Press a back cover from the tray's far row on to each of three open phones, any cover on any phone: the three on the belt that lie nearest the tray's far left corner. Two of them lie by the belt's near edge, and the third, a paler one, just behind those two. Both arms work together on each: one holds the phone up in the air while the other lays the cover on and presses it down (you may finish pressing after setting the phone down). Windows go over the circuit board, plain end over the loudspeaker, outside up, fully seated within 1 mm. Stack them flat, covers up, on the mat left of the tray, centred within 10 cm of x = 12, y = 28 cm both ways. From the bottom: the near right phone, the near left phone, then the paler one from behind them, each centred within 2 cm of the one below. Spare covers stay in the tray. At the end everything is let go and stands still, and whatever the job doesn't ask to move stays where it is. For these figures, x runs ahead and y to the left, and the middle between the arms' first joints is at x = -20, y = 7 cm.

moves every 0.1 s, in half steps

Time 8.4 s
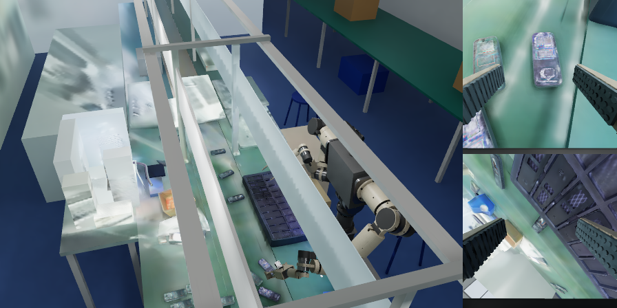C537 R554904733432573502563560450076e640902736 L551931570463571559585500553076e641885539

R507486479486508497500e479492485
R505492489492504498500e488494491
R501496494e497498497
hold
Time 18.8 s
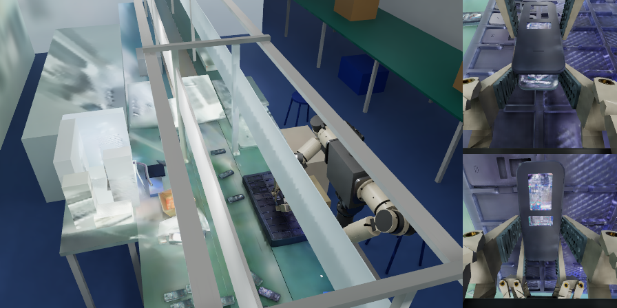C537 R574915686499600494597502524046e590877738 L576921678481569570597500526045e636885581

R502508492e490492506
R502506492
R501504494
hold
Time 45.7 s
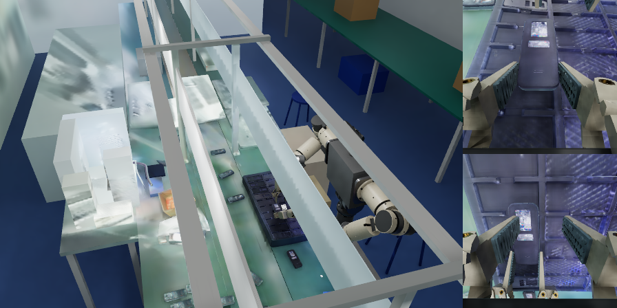C537 R574913682500600499597501525051e587870733 L572921660484571569596495527045e640888583

L487500386505498497490e512516476
L491500374505496497490e514516475
L500502366507494498490e516518475
L507502362506496501490e518518476
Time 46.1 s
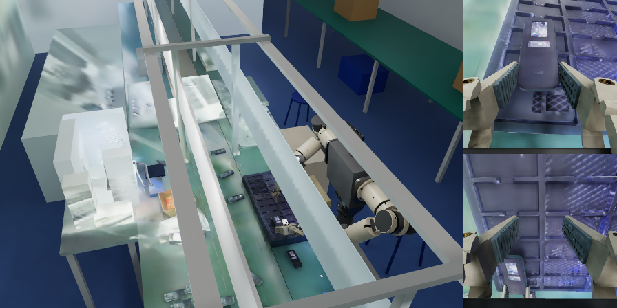C537 R574913682500600499597501525051e587870733 L571921632484568571596493529045e643891578

L517502362505496503490e518516476
L528502367505494505490e520516478
L536504375505494505490e519514480
L542506387504496507490e516510483
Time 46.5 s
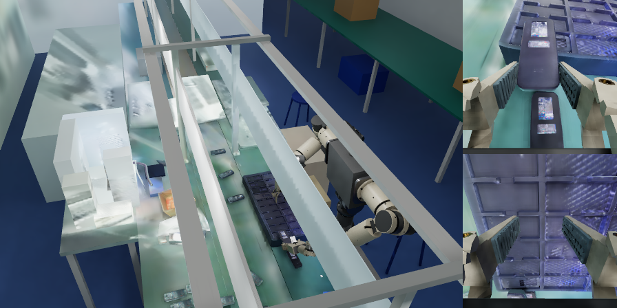C537 R574913682500600499597501525051e587870733 L578922605479565573595495531045e647894573

L543504399502496507490e514508485
L541502417501496506490e513508487
L536502435501496506490e511506490
L528502453e510504494
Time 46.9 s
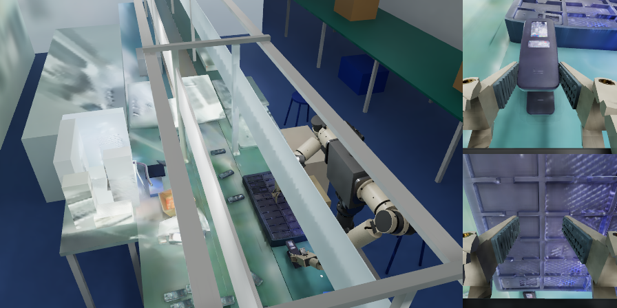C537 R574913682500600499597501525051e587870733 L587922588475563573594499533045e649896571

L516502475500498502490e505502497
L506500491e504502501
hold
hold
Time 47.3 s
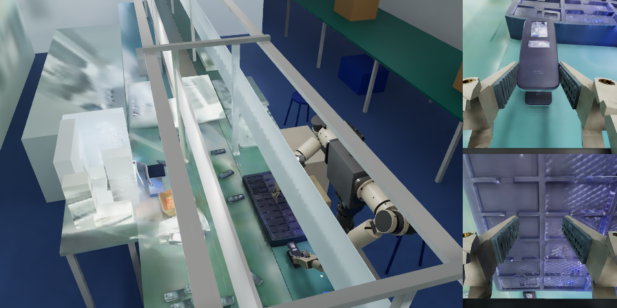C537 R574913682500600499597501525051e587870733 L588922586474563573594500534045e650896570

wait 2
R494504509500510500500 L500512498
R488508518500522500500 L501522496
R485508519500526500500 L503526497
R487508519500528500500 L501526496500500502490e526518479
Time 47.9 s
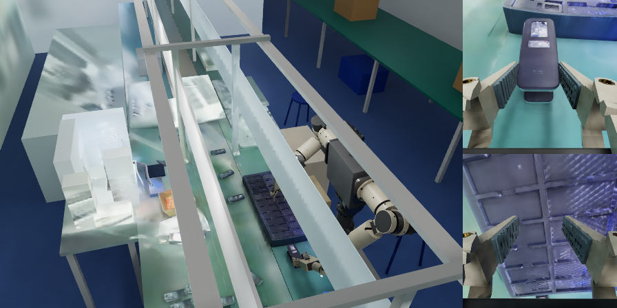C537 R572914685499600499600501509051e587872735 L588927585473563573594500534045e652897569

R487510521500528498500 L501526494e528520476
R485510521499526498500 L506528493
R485508519500526500500 L502518499
R487508519500526500500 L502510500
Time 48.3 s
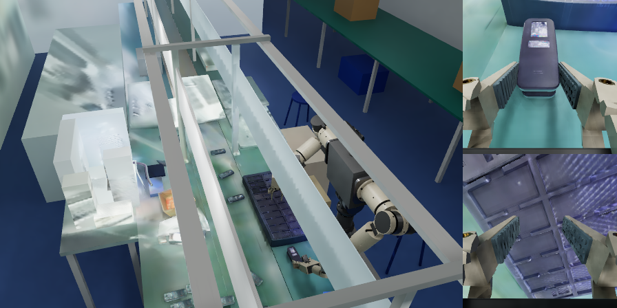C537 R569916690500600499599500488051e588874738 L589931585473563573594501534045e656900566

R487510519500526500500 L500510500
R487510521500526500500 L500510500
R487508521500526500500 L500510500e513508487
R485508519500526500500 L500510500e514508485
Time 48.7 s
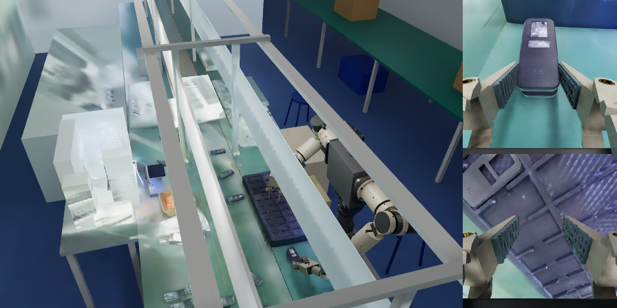C537 R566917694499600499595500469051e588877740 L588933585473563573594501534045e657901565

R485510519500526500500 L502506499
R487510521500526498500
R487510521500526498500 L500500500500500502514
R485508519500526500500 L500500502500500500513
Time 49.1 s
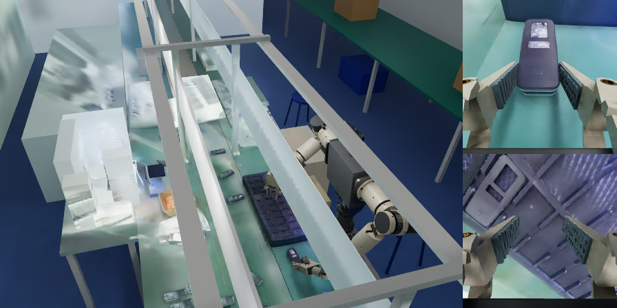C537 R562919698500600499587500450051e588879743 L589934584473563573594501534051e658901564

R487508519500526500500 L500490502500500500510
R487510519500528500500 L500480500
R487510521500528500500 L500478500e498500489
R487508521500526500500e496504517 L500478500e498500489
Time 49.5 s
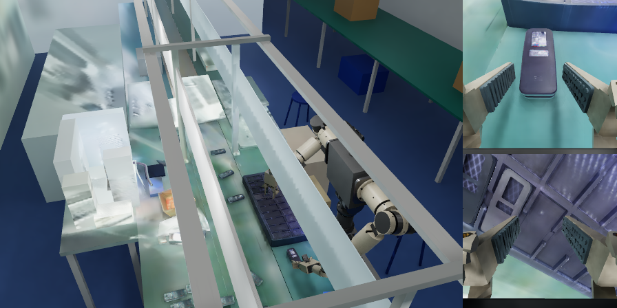C537 R560921703499600499574500433051e589880745 L589930585473563573594501534057e657901564

R485508519500526500500e496502517 L500480498500496500500
R485510519500524500500 L498478500500492500500
R493506513500514500500 L500488500
R493504511500514500500 L500490500500494500500
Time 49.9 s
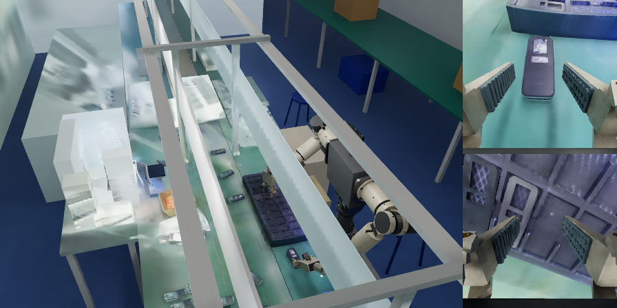C537 R557923706499600499564500423051e588881748 L589926585470563572593501538057e657901565

R491506512500518500500 L498486500500492500500
R491506512500516498500 L498488500
R491506512500514498500 L500488500500494500500
R491504512500516500500 L500488500500494500500
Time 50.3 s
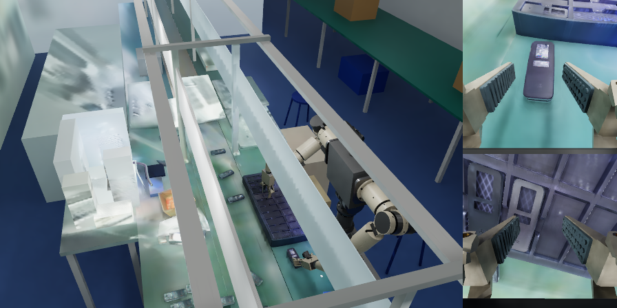C537 R555924709500600500553500416051e588882749 L589923585467563570591501542057e657901567

R493504511500514500500 L500490500500494500500e509504498
R494504509500512500500 L500490500e509506496
R494504509500510500500 L500492500500496500500
R494504507500510500500 L500492500
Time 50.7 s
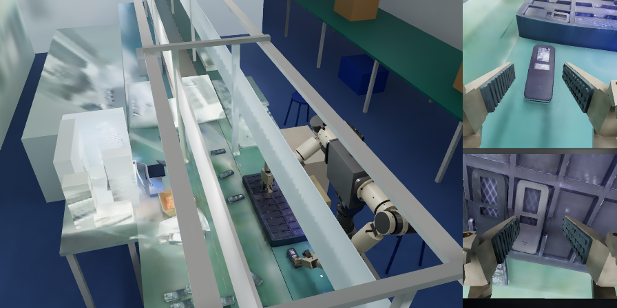C537 R554925711500600500546500411051e589882750 L589921584465563569589501545057e658901567

R496504507500510500500 L500494500500496500500
R496502507500508500500 L500494500
R497502505500508500500 L500494500500498500500
R497502505500506500500 L498494500500496502500
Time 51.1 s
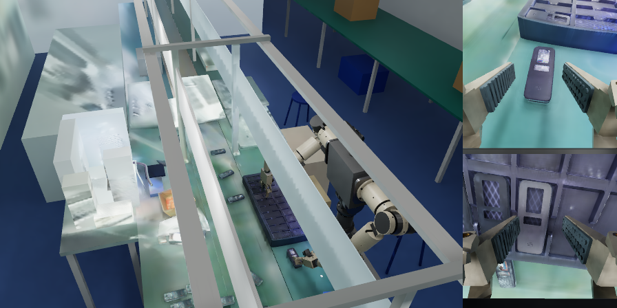C537 R553925712500600500540500408051e589883750 L589920584463563568588501547057e658901568

R497502503500504500500 L500496500
R497502503500504500500 Le507504489
R497502503500506500500 Le508504485
R497502503
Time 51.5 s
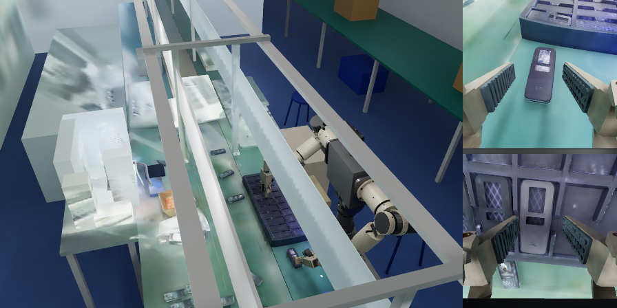C537 R552926713500600500537500407051e589883750 L589920584462563568588501548057e659902567

R497502503500504500500
R497502503500506500500
R497502503
R497502503500504500500
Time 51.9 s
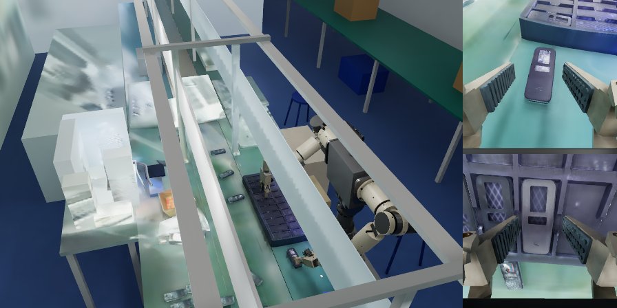C537 R552926713500600500534500406051e589883751 L589920584462563568588501548057e659902567

R497502505500506500500
R499502504
R499502504500504500500
R497502503500506500500
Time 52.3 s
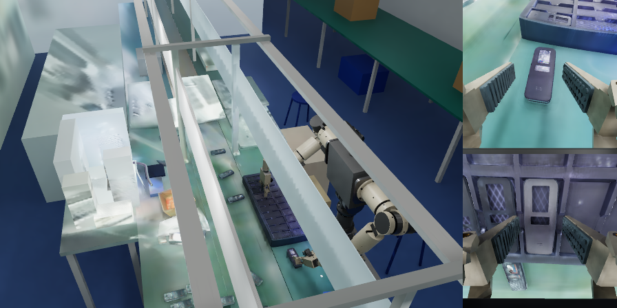C537 R551926714500600500530500405051e589883751 L589920584462563568588501548057e659902567

hold
hold
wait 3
L492500500e495498495
L473498500e487494487
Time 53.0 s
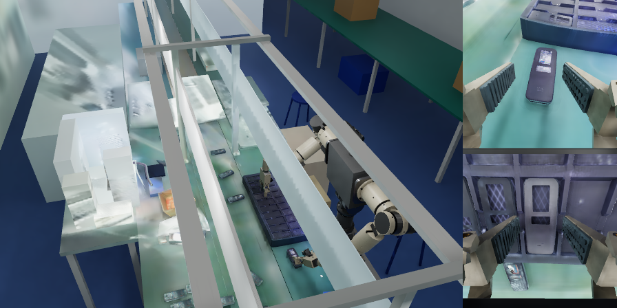C537 R551926714500600500529500404051e589883751 L587920584462563568588501548057e658902566

L451498500e477490474
L430498500502496499500e472486462
L415502494500494498500e466480453
L406506488499492498500e462474445
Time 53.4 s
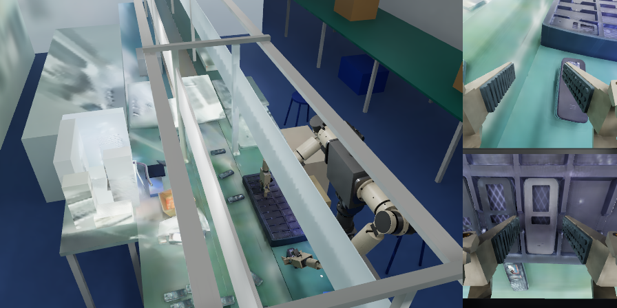C537 R551926714500600500529500404051e589883751 L571920584460562567586500551057e652898557

L402512480499490496500e459468441
L401520468498486493500e459462441
L405526452493482494500e461458441
L412528440493480494500e466458444
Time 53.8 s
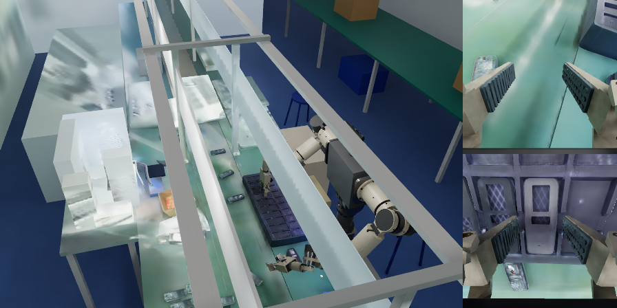C537 R551926714500600500529500404051e589883751 L549924576455566560579498561057e644890545

L422530430493478494500e471456448
L434528424491478496500e476460455
L450522428491480496500e482466463
L465516442494484499500e488474472
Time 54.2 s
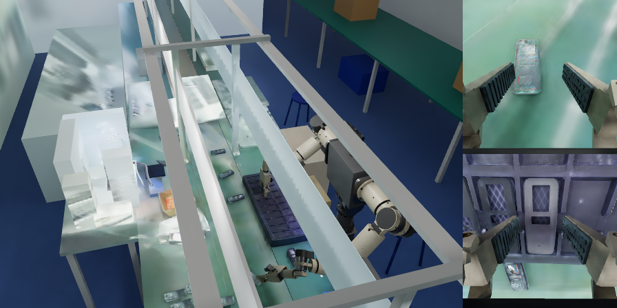C537 R551926714500600500529500404051e589883751 L536930561448570549568500573057e639882536

L480510462496492499500e494484484
L493504486e495492495
hold
hold
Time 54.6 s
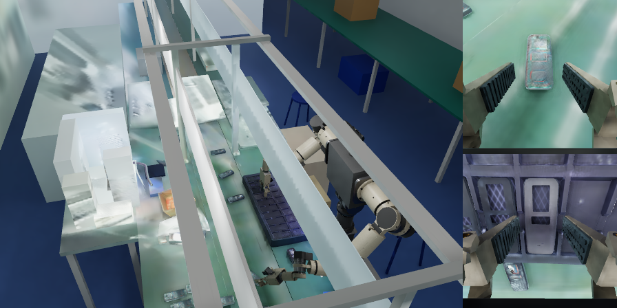C537 R551926714500600500529500404051e589883751 L535931558447571547567500575057e638880535

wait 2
R498504500498500501500 L498506501
R496508499495500503500 L495514505
R496510499495500505500 L494516507500498500500
R496512499495500505500 L495516505
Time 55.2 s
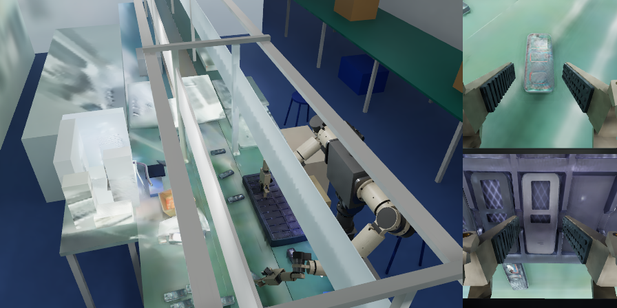C537 R550928714497600496529497404051e590885753 L533933559447571546566500575057e638881536

R496512499495500505500 L497518505
R496510499495500505500 L495518505
R498510500 L497516503
R500510502 L500512502
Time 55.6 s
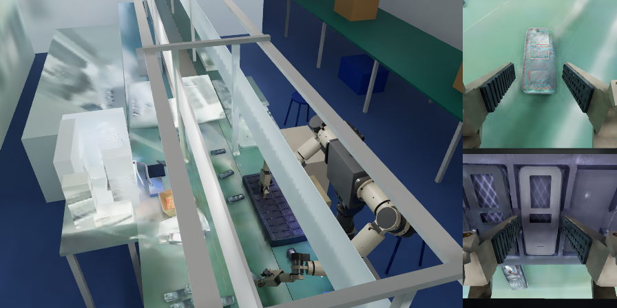C537 R550930714494600493529495404051e592888755 L533937559447571546566501575057e637880537

R500510500 L500512500
R500512500 L500514500
R500510500 L500514500
R500510500 L500512500
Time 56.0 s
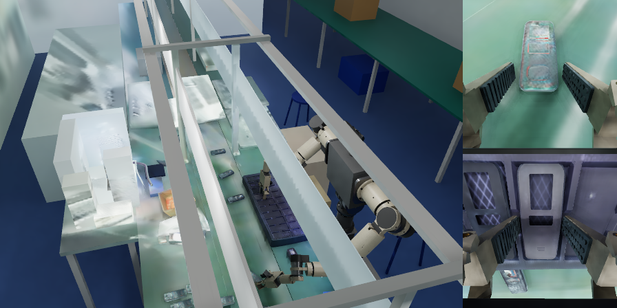C537 R550932714494600493529495404051e593888756 L533940559447571546566500575057e637881537

R500506500 L500506500
hold
R500500500500500500482 L500500500500498500477
R500500500500500500482 L500500500500498500477
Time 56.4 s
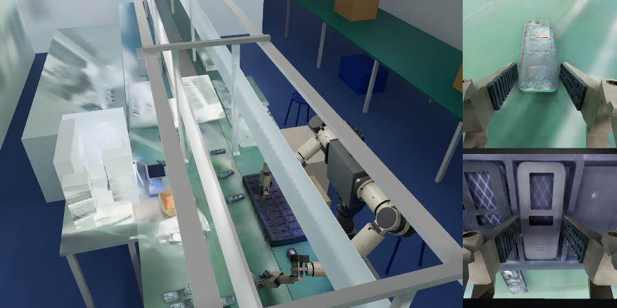C537 R549933714494600494529495404047e593889756 L533940560447571546566500576048e637881537

R500500500500500500486 L502502500500500500484
R502500500500500500487 L500500500500500500489
R501498502500500500487 L500500500500500500489
R500500500500500500487 L500500500500500500489
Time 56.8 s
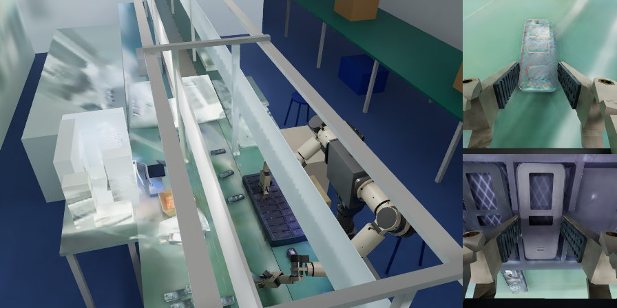C537 R550932714494600493529495404046e593888756 L533940560447571546566500575045e637881537

R502488499 L500492500
R504478501 L500484500
R505476497500494500490 L500482500
R508478492500488500490 L500482500
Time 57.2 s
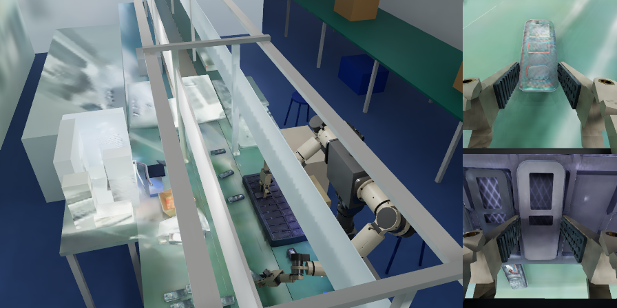C537 R551928714494600493531496405046e592887755 L533937560447571546566500575045e638881537

R512486486500478500490 L501484502
R516492483502470500490 L501482504
R518492484502468500490 L502484507
R517492481502468499490 L502486509
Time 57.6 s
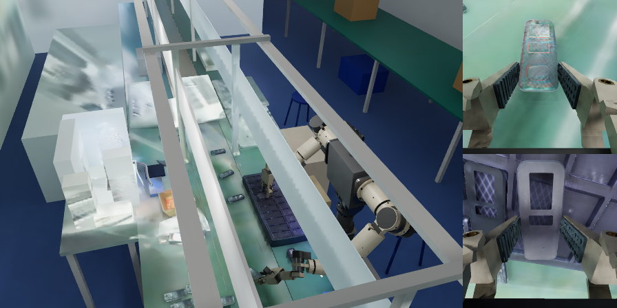C537 R554926711496600493551496414046e591886754 L533933561447571546566500575045e638881537

R517494481502468499490 L503486511
R518494484502468500490 L505486512
R518492484502468500490 L505488512
R517492481502468500490 L503488511
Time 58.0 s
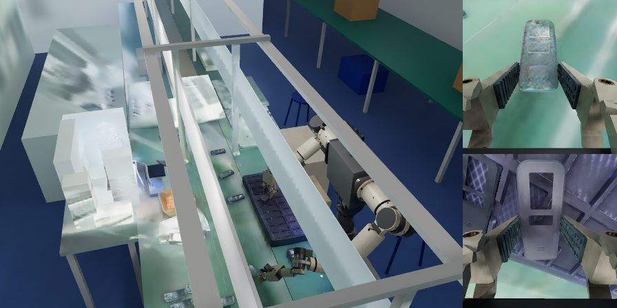C537 R558925707498600494570497429046e590884752 L534930563447571546566500575045e639883538

R517494481502466500490 L503486511
R519494482502466500490 L503486513
R517494481504468501490 L503488513
R516494483504468501490 L505488512
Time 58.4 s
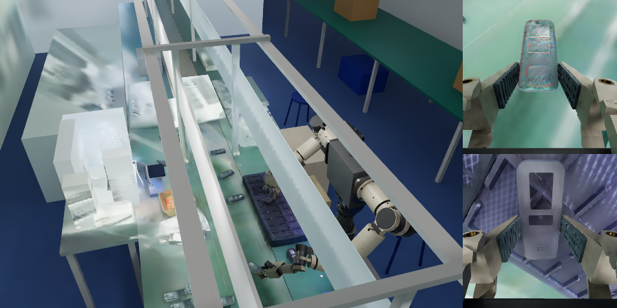C537 R562924703499600496586499449046e589882750 L535928566447571546566500575045e639884539

R518492484502468500490 L505486512
R519492482502468500490 L503486511
R517494481502468500490 L503486511
R516494483502470500490 L503488511
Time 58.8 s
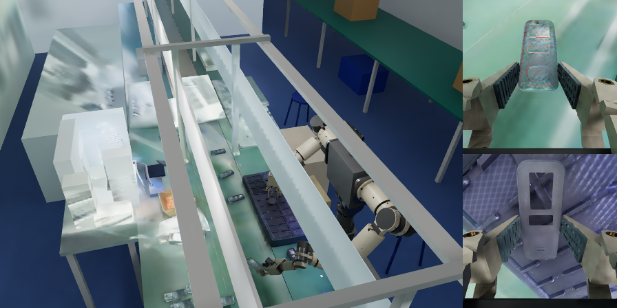C537 R565922699499600497596500471046e588881748 L536925568447571546566500575045e640884540

R511496490500482500490e503500486 L502492507
R509492490502480500490e504496484 L502492507
R514488485502470499490 L504488509
R513484487502468500490 L503486511
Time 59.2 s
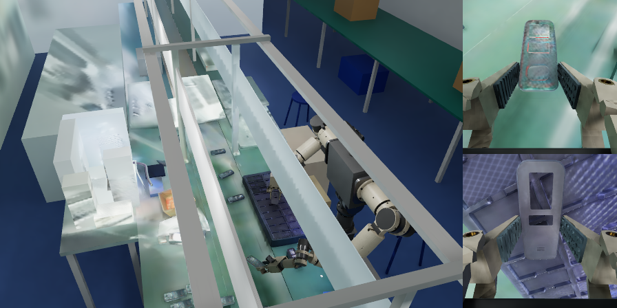C537 R568920697500600498599500490046e588879745 L537923570447571546566500575045e640885540

R513480489502468500490 L503486511
R512480486502468500490 L503486511
R511480488502468500490 L503486511
R511480488502468500490 L503484511
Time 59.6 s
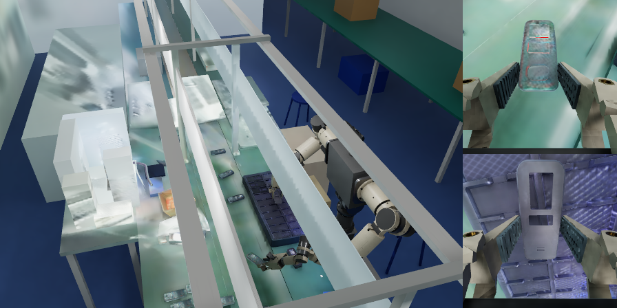C537 R571916694500600500599500515046e586876742 L537920573447571546566500575045e640885541

R511480488502468500490 L503484511
R506488493502482500490 L502492507
R500496498
hold
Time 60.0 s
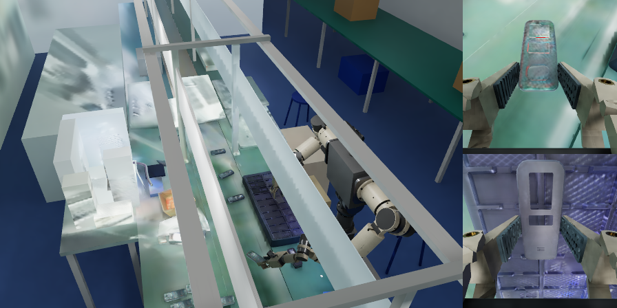C537 R572914693500600501597500525046e586873741 L538918574447571546566500575045e639885542

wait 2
L500502510e500502502
L501504546500506500490e495500511
L507508590502514499490e488498524
L512512628503520497490e484498533
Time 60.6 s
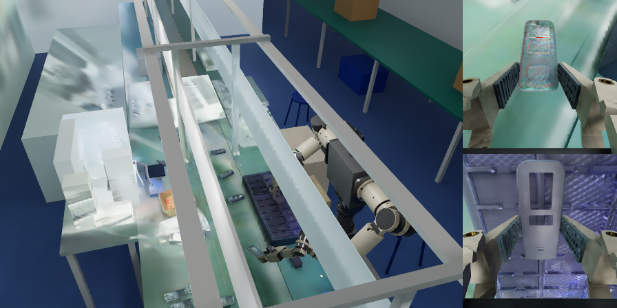C537 R572914693500600501597500525046e586873741 L539920588451571550571499571045e638885546

L523512662503524497490e479494542
L536508684502528499490e480494551
L550506693500530498490e479492554
L565504697500530498490e480490559
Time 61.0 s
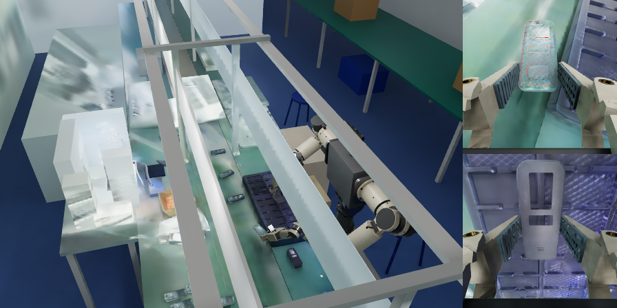C537 R572914693500600501597500525046e586873741 L548921628464571560584497554045e633884556

L577500692501530502490e483488560
L584498679501530502490e486488558
L587498659500528502490e486484558
L583494633499526504490e490484551
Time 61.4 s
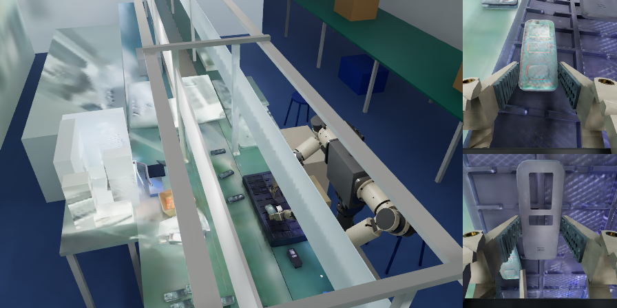C537 R572914693500600501597500525046e586873741 L565921664476570567594498535045e630881568

L573494606499522504490e494486544
L556496575500514502490e496490532
L533498543500508502490e498494518
L513498515e499498506
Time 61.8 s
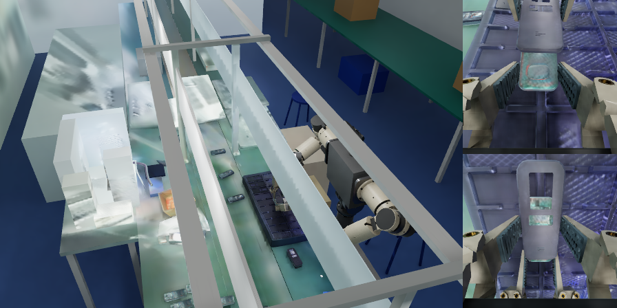C537 R572914693500600501597500525046e586873741 L575920678481570569597500526045e629879574

hold
hold
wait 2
R503502488495500497490
R508504477491500496490
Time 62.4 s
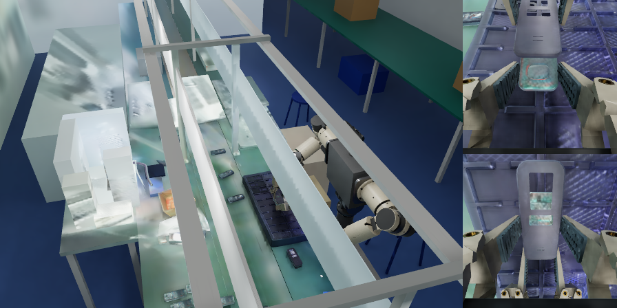C537 R572914691501600498597499525046e586874741 L576920678481570569597500526045e629879574

R508504475491500496490
R508504475491500496490
R504506483495500497490
R503506488
